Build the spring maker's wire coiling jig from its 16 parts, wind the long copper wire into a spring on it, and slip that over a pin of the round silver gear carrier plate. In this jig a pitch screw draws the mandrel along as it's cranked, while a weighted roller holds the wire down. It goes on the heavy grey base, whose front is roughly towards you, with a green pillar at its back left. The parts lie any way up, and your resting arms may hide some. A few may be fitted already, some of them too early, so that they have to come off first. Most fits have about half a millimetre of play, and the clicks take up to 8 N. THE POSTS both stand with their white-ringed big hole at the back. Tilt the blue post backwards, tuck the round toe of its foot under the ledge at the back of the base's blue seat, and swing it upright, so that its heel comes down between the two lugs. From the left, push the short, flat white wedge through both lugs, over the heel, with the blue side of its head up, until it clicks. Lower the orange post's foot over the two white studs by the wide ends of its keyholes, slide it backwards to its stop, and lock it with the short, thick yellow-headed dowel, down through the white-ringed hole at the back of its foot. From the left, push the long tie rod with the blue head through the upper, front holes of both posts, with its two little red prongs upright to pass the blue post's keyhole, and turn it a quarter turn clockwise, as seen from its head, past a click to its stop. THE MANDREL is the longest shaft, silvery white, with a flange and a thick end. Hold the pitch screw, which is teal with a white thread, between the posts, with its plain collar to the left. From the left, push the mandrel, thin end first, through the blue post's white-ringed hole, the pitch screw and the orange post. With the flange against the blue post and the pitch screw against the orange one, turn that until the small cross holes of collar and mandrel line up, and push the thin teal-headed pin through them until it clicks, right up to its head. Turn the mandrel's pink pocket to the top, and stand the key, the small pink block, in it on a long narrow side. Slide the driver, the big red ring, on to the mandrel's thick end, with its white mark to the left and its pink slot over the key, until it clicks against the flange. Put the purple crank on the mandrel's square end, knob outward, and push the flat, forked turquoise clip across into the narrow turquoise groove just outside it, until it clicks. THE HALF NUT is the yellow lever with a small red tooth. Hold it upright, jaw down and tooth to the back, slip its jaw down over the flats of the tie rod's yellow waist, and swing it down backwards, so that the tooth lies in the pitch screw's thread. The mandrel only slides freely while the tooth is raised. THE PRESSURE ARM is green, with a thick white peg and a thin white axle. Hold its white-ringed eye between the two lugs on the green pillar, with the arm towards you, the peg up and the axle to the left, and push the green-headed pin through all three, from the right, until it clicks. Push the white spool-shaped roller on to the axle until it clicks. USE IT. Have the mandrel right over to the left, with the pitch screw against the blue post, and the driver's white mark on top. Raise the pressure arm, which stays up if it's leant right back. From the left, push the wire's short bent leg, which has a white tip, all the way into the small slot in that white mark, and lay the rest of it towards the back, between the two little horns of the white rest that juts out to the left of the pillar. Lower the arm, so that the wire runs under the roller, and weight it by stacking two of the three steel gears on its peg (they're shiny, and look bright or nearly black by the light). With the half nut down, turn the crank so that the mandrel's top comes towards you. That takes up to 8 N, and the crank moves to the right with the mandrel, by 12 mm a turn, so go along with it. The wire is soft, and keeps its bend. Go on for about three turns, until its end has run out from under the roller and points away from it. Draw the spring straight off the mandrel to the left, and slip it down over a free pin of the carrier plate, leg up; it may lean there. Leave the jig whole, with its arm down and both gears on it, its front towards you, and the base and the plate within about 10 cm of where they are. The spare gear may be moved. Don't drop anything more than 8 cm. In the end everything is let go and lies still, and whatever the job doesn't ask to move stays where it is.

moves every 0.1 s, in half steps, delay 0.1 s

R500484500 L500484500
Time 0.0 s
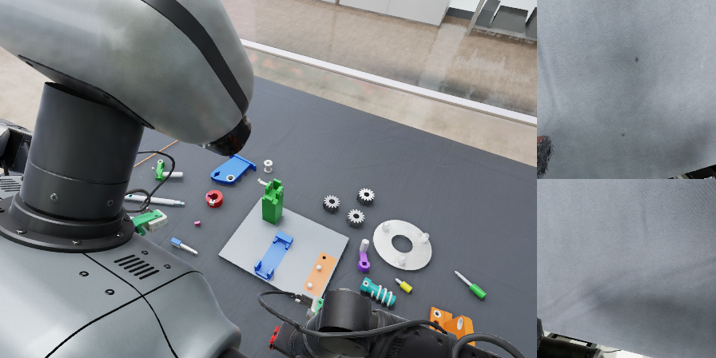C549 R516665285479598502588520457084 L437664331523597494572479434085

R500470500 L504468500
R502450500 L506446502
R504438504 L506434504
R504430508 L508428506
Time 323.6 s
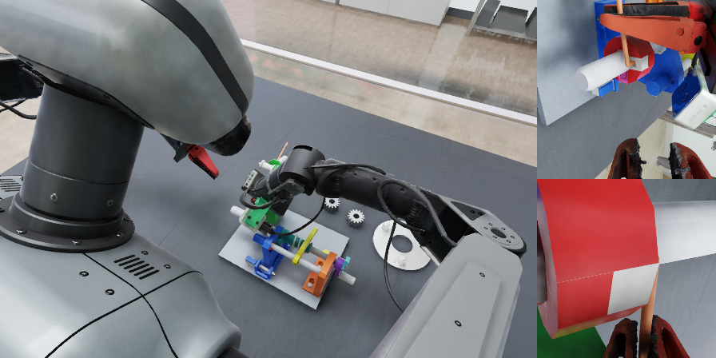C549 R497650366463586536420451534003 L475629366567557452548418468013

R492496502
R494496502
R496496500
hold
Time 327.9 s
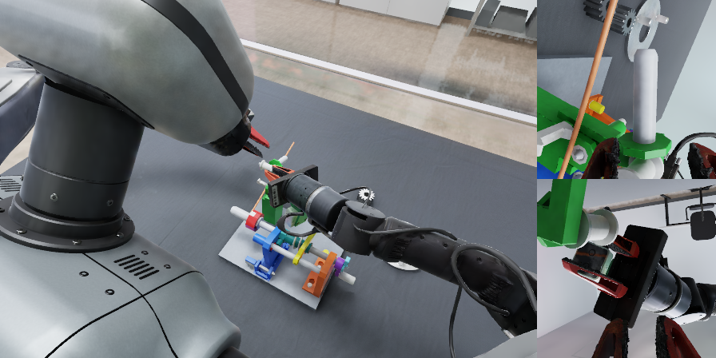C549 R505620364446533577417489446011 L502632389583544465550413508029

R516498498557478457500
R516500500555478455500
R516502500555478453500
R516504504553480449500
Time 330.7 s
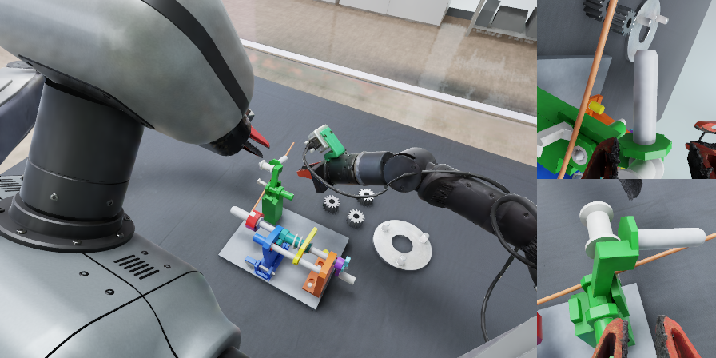C549 R523629369435557550569516571011 L502632389583544465549413508029

R494502498
R496502500
hold
hold
hold
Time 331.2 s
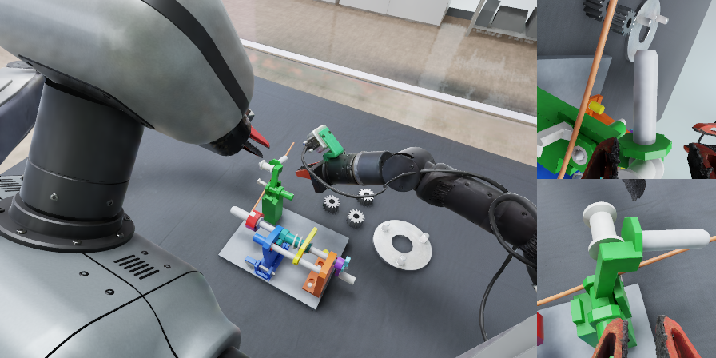C549 R522629369435557550568516571011 L502632389583544465549413508029

hold
L510504494
L520510490
L534518481
L543524475498500500500
L541522475
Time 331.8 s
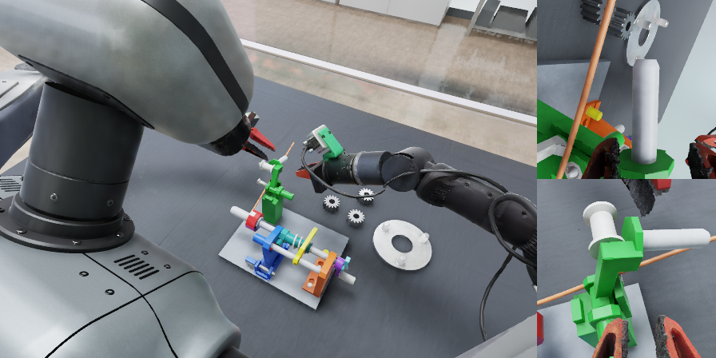C549 R522629369435557549568516571011 L506634387583544466549413508029

L535518479
L524512487
L518510490
L510506494
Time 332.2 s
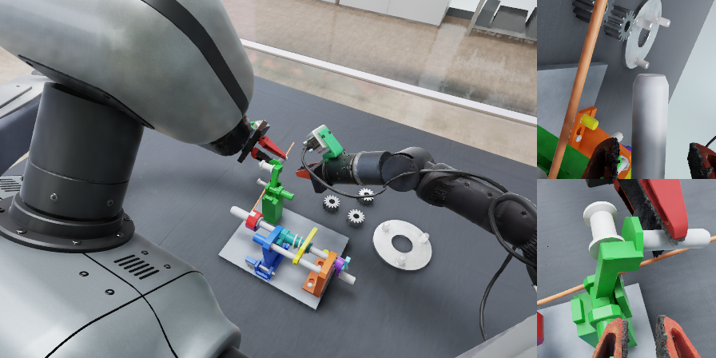C549 R522629369435557549568516572011 L512637384583544465549413509029

L504502496
L500500500500500500472
L500500500500500500472
L500500500500500500484
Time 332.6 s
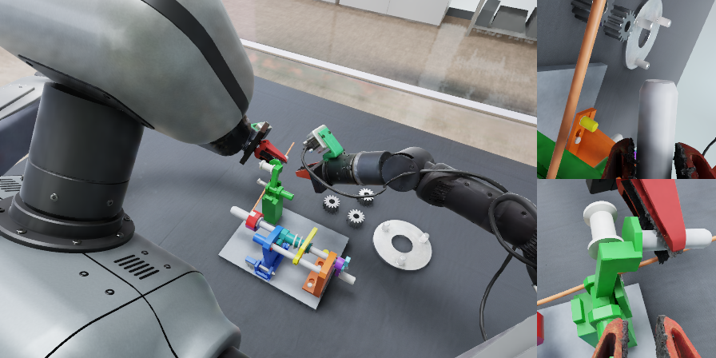C549 R522629369435557549568516572011 L513638383583544465549414509015

L500500500500500500487
L500500500500500500487
L500500500500500500487
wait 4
L496496498508500496490
L492492496516500490490
L490482490534500481490
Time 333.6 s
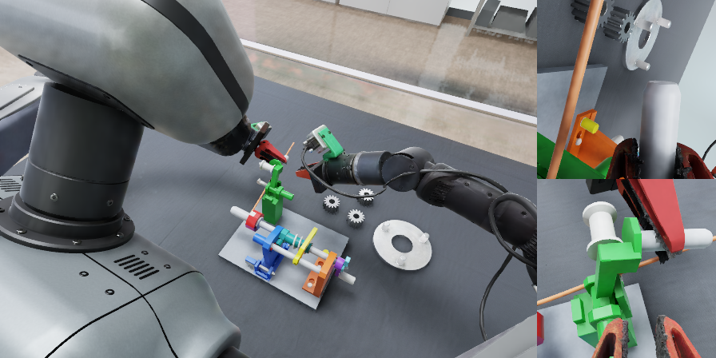C549 R522629369435557549568516572011 L513637383583544466548413506014

L488476486545500473490
L483472476557500465490
L479472471563500462490
L477478467567502460490
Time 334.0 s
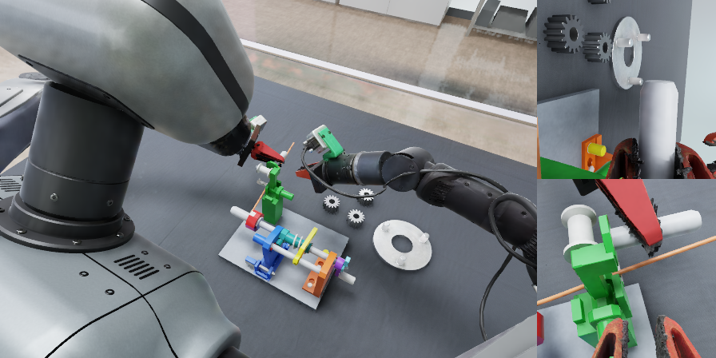C549 R522629369435557549568516572011 L511633380591537480533408479014

L479484471553502469490
L475482463567504462490
L471484453583504454490
L465482445597502444490
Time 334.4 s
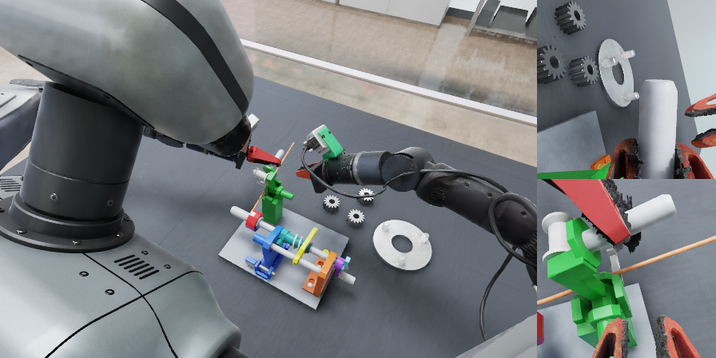C549 R522629369435557549568516572011 L510631377595527488519412457014

L462488437612502435490
L462494429624498433490
L463496439605496441490
L467500449583496450490
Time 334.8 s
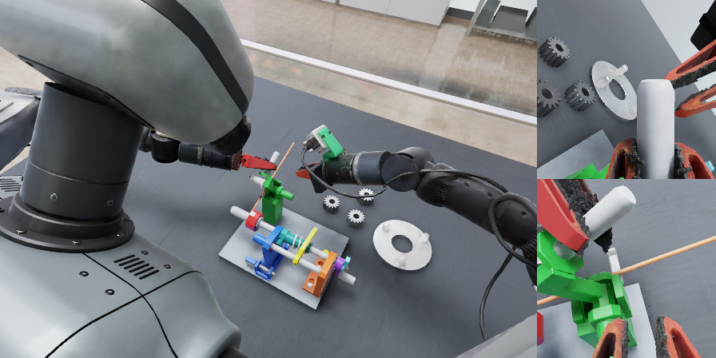C549 R522629369435557549568516572011 L507629373599516493506429430014

L473502457559498461490
L479504469537500475490
L488504484512500490490
L496502496
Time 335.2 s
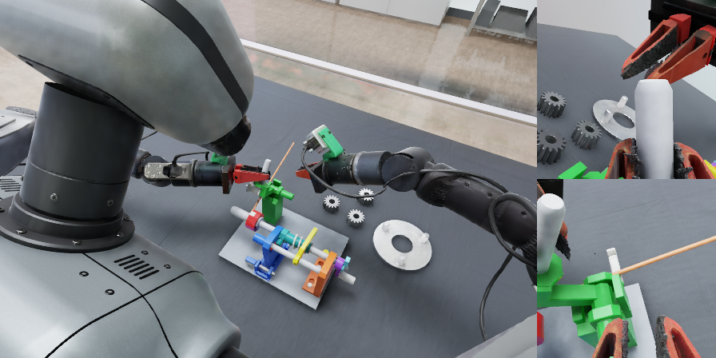C549 R522629369435557549568516572011 L504630368600498497496454411014

hold
hold
hold
L494504496508498502514
L490508496518496504500
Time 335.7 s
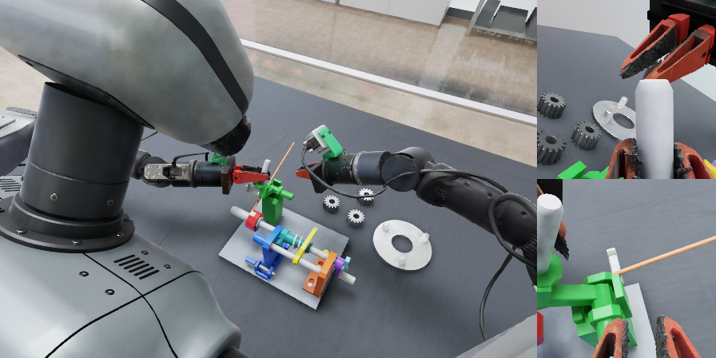C549 R522629369435557549568516572011 L504630368600498497496456410015

L486514490528494507500
L484512486538492507492
L486512482536490507491
L490514482534488505494
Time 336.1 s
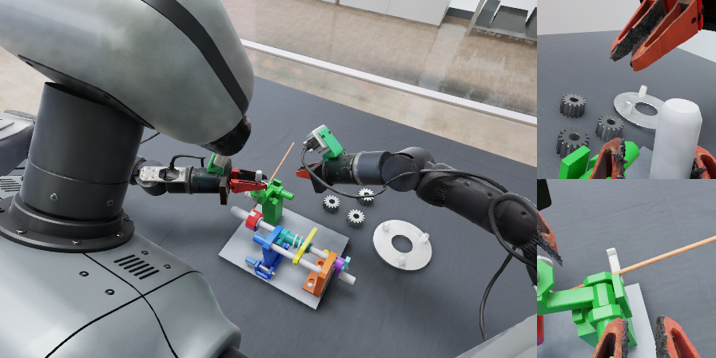C549 R522629369435557549568516572011 L502632365600502501501479402021

L492512488524490503500
L496510492514492502500
L498504500506494502500
hold
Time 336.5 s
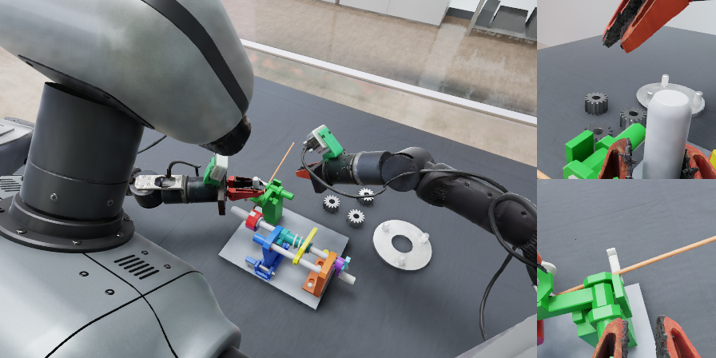C549 R522629369435557549568516572011 L500635363600504507507495400019

hold
hold
hold
hold
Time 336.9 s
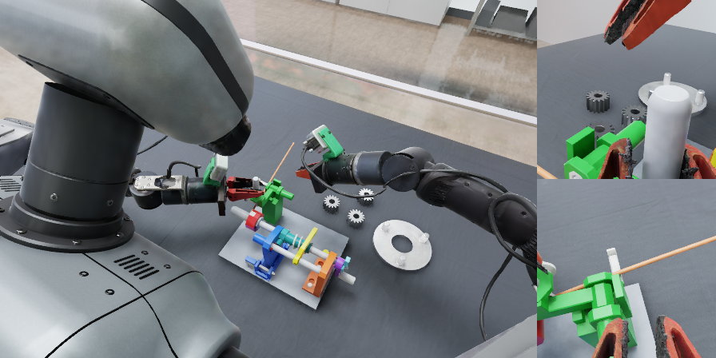C549 R522629369435557549568516572011 L500635363600505508508495400018

hold
hold
R494512508498496496495 L500500500500500500510
R490524516496492492495 L498500498500500500510
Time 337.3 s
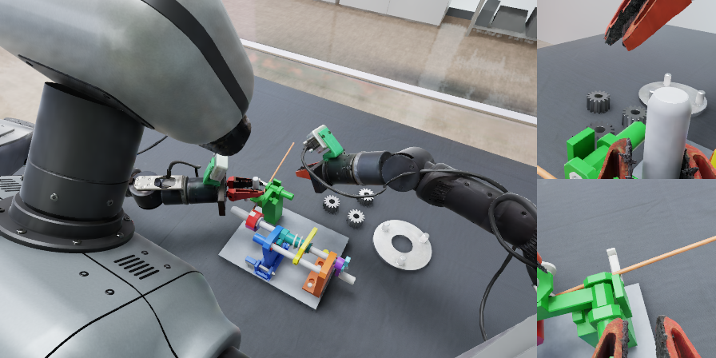C549 R522629369435558549568516572009 L500635363600505508509495400020

R479538537495482478500 L500500498500500500507
R471546551495474468500
R458550561495466460500 L480502500
R454550565495462454500 L460500497
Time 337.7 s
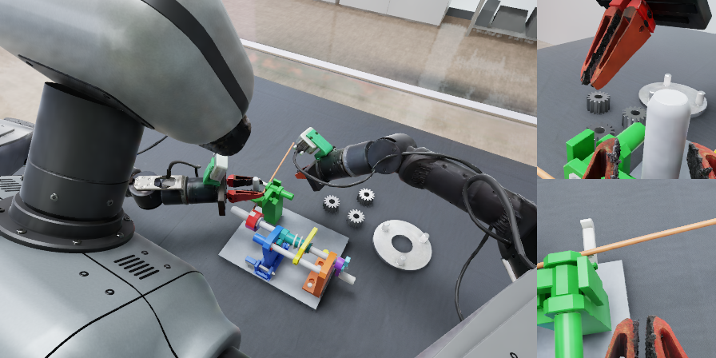C549 R521639376441571538561507579002 L500634363600504508508495400028

R452546561497468460500 L444502499498500502500
R449542553497472470500 L438506502498498504500
R459530535496482482500 L441512523490488512500
R469522525498490492500 L445518541482478518500
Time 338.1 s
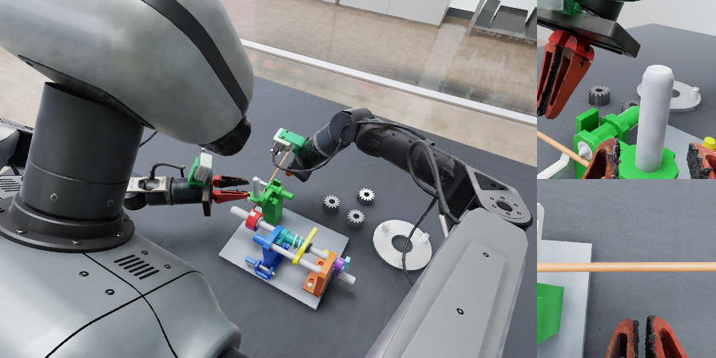C549 R516648386455586526544496590002 L491634362599506509510492401028

R482512512 L451522559478474519500
R494508502 L456526567476474519500
R500504498 L467522559484480514500
R502504498 L475512545492488508500
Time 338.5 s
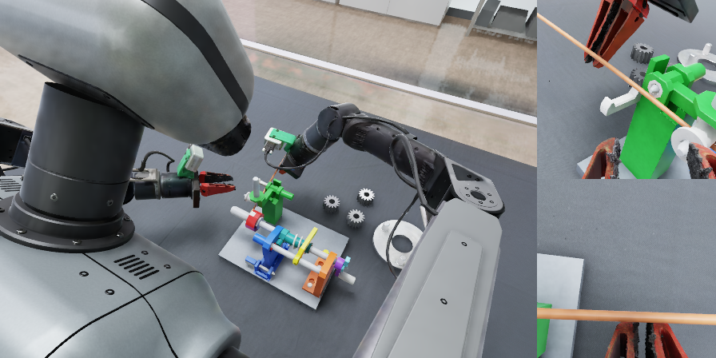C549 R513649389456587524541495591002 L483640372595521523527478406028

R502504498 L485508526496494504500
R502504498 L494504516
R502504500 L498500508
L498500508
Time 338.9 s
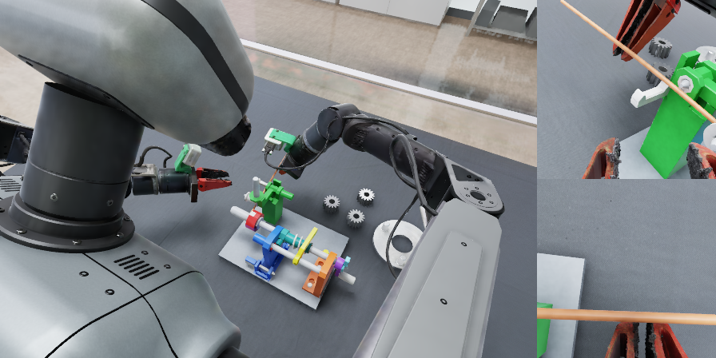C549 R513650388456587524541495591002 L481641375594524525531476408028

L498500508
L498500508
L498500506
L498500504
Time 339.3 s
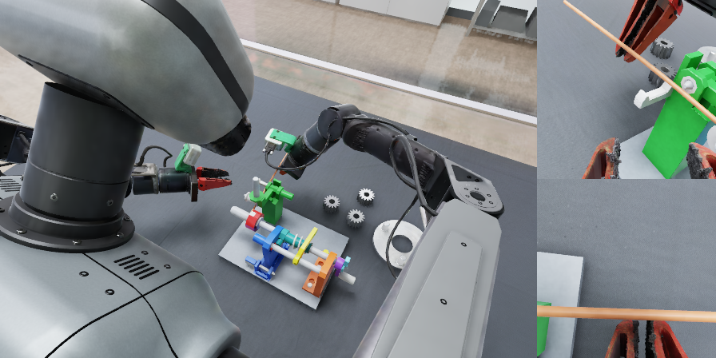C549 R514650388456587524541495591002 L480641376594524526531476408028

hold
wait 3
R494500504
R488502508498502500500
R482500510
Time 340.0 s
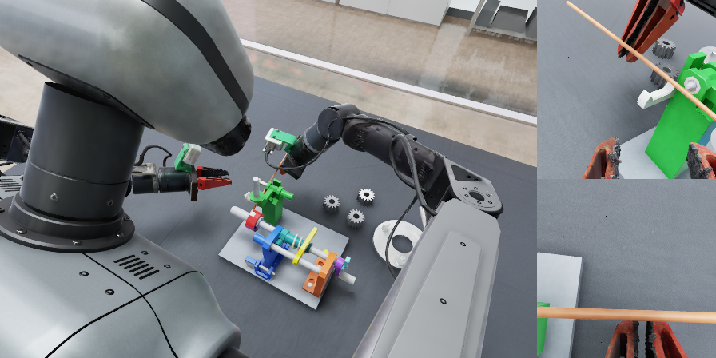C549 R514650389457587524541495591002 L480641376594524526532476408028

R476500509
R478500509
R480500510
R488500506
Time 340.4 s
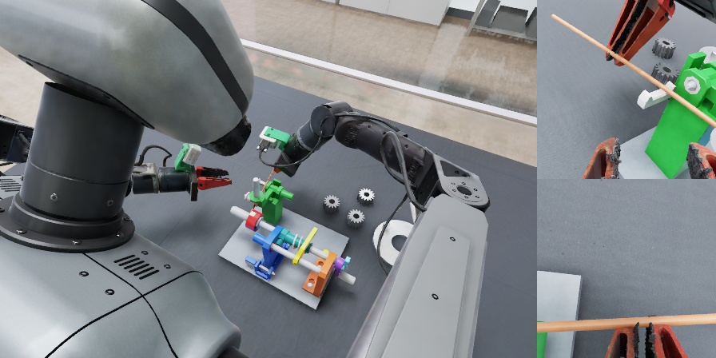C549 R510650391457587524541496591002 L480641376594524526532476408028

R494498502
R506498496
R514498488500498500500
R514498490
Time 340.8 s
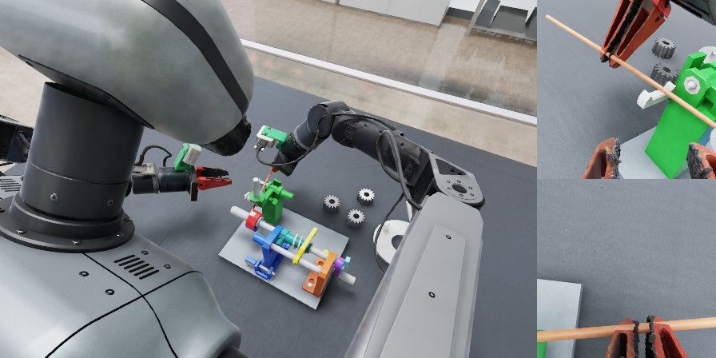C549 R509650391456587523541496591002 L480641376594524526532476408028

R514500496
R510500500
R506500500
R506498498
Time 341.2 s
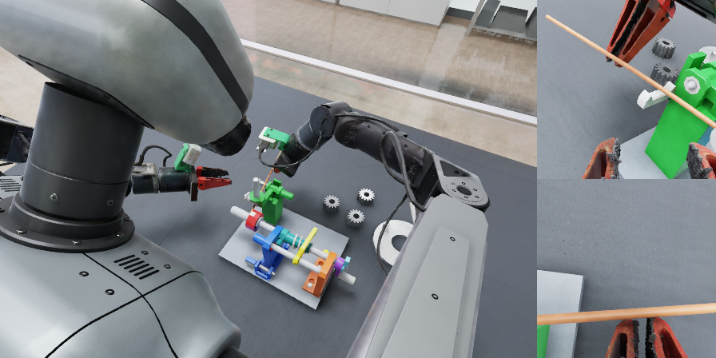C549 R510650390456587523540496591002 L480641376594524526532476408028

R504498498
R506500500
hold
hold
